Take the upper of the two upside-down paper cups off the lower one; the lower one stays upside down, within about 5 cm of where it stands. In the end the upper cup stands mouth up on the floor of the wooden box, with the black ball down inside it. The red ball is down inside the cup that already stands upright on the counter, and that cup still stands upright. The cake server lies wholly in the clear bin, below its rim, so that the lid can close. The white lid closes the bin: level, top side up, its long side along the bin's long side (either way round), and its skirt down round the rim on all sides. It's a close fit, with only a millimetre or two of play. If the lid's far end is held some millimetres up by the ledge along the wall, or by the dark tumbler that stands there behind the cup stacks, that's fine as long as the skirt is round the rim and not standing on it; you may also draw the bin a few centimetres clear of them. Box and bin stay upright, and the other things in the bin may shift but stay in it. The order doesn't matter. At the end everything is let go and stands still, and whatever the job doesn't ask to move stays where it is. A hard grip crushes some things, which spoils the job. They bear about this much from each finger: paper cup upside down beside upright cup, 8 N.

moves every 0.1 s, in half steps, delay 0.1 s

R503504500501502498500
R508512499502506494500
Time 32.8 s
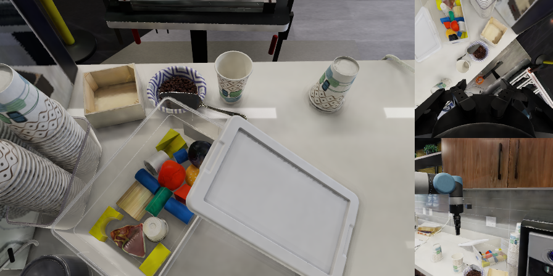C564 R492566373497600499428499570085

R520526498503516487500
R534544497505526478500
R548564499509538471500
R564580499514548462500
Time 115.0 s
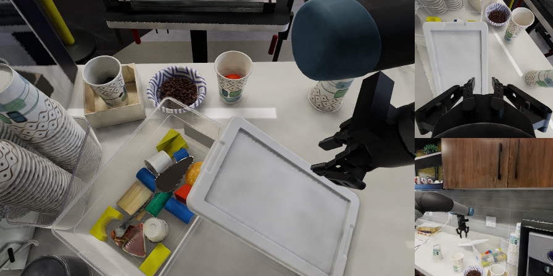C564 R549616290465592519546499589043

R471596528
R479568522
R487540515
R492520509
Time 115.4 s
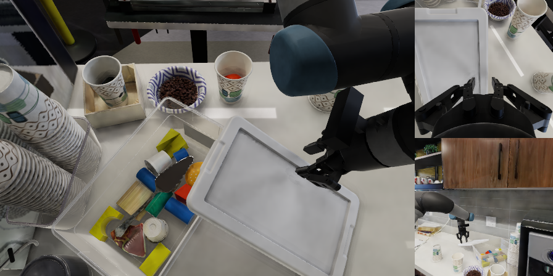C564 R546627293465592519546499589043

R495510506
R497504503
hold
hold
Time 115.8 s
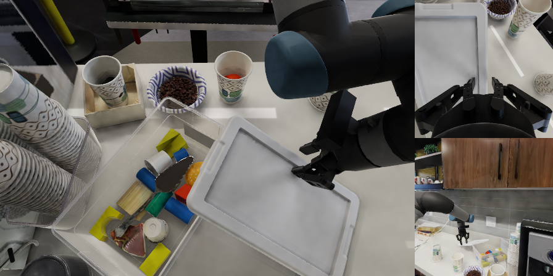C564 R545630294465592519546499589043

R501496498
R501496498
R501494498498500499460
R501494498498500499460
R501494498498500499460
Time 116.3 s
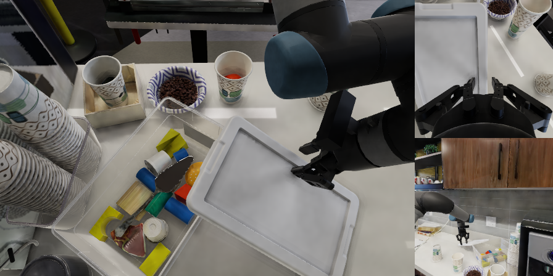C564 R545630294465592519546499589043

R501496498
R501498498500500500468
R500498500500500500479
R500494500500500500479
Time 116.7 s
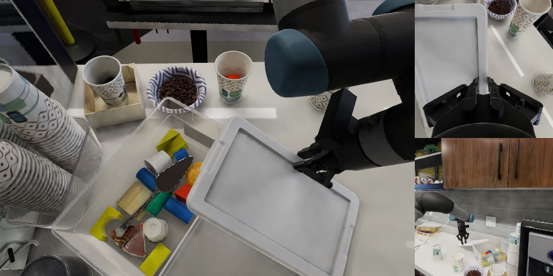C564 R545629293465592519546499589021

R499488502500500500479
R489468504496494489490
R479450509493488478490
R470436514488482468490
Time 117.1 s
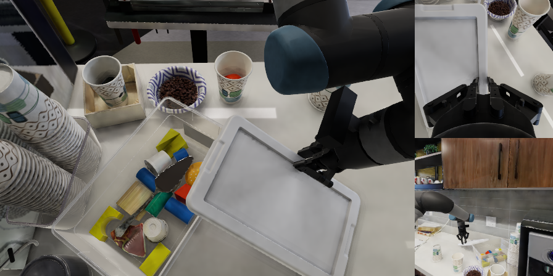C564 R544627294466592518545499589021

R464428517484478463490
R462422517483476459490
R460420519481476458490
R460420519481474458490
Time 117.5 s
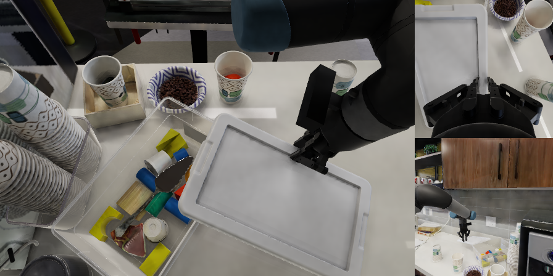C564 R540619295479597511538498593020

R460420519481474458490
R470440517486480467490
R480460512490486478490
R489478507495492488490
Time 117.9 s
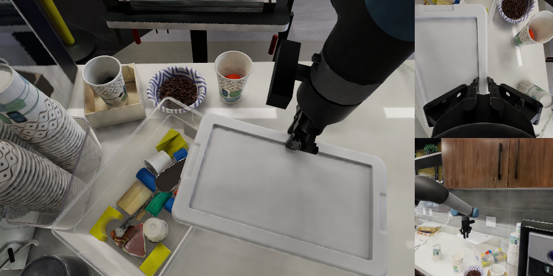C564 R536610297496600502528499596020

R495490503498496493490
R497496503
hold
hold
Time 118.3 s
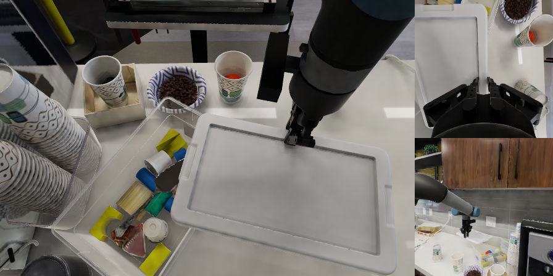C564 R535607298500600500525500597020

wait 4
R498502499
R491502498500496500490
R481500494500490500490
R468500494500482500490
R454500492500474500490
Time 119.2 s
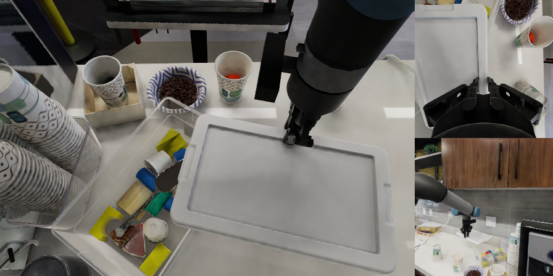C564 R534607298500600500524500597020

R440500491500466500490
R427500490500458500490
R417500490500452500490
R406498490500446500490
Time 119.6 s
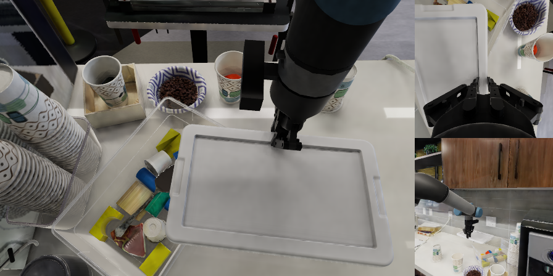C564 R528608297500600500511499599020

R397498491499442502490
R390498493499438502490
R386498495499434502490
R382498497500432500490
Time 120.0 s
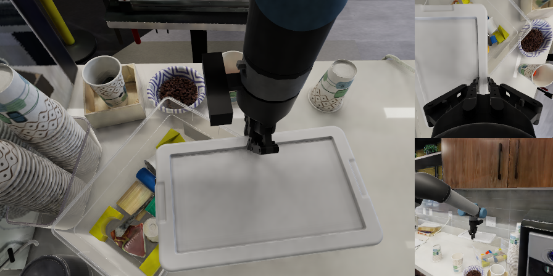C564 R516608296500600501487500599020

R381496498500430500490
R378496501500430500490
R381496504500432500490
R384498506500434500490
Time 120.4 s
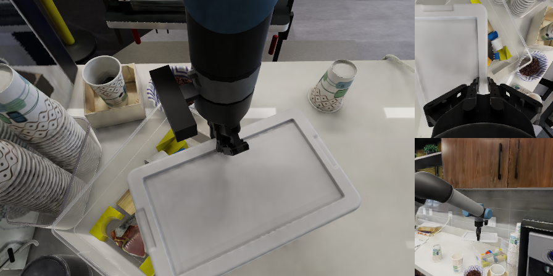C564 R501607295500600501459500591020

R389498510500436500490
R395498513500440500490
R402498513500444500490
R410498513498448499490
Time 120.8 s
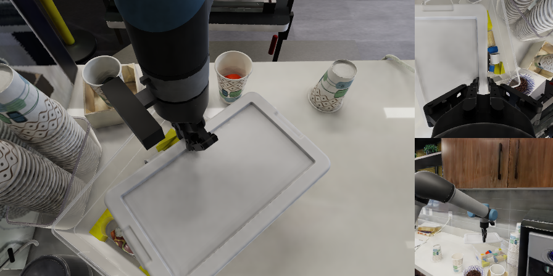C564 R488607296500600501436499577020

R421496512498454499490
R434496509498460499490
R447496507500468500490
R461498506500478500490
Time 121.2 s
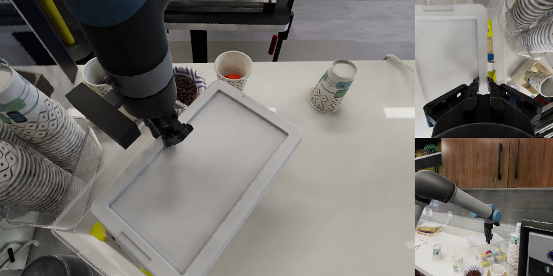C564 R478607298500600501422500563020

R476498503500486500490
R486498501499492502490
R492498501
R496498499
